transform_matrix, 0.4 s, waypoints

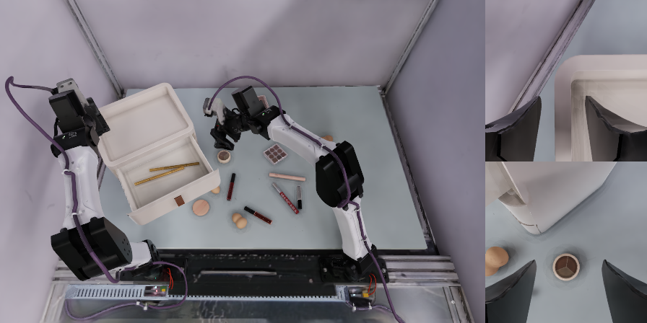R 400 111 154, 19 80 -56, 98 -18 8, 67. L 355 475 271, 74 43 -51, 50 -86 0, 44. Camera -175 7 949, 51 3 -86, 1 -100 -2
right matrix: 0.034 0.981 0.190 0.400 0.569 -0.175 0.803 0.111 0.822 0.080 -0.564 0.154; gripper: 0.067
left matrix: 0.439 0.503 0.744 0.355 0.260 -0.864 0.431 0.475 0.860 0.004 -0.510 0.271; gripper: 0.044

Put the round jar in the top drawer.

right matrix: 0.155 0.967 0.201 0.406 0.604 -0.254 0.756 0.110 0.782 0.004 -0.623 0.089
left matrix: 0.440 0.504 0.743 0.354 0.261 -0.864 0.431 0.475 0.860 0.004 -0.511 0.271
